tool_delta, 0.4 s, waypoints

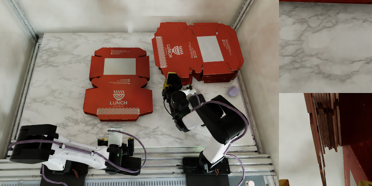R 150 836 515, -13 12 99, -12 98 -13, 53. L -84 896 234, -1 72 69, 100 0 1, 93. Camera 967, 1 89 46, 100 -2 0

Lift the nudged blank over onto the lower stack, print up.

R502486511507499484459 L500500500500500500501
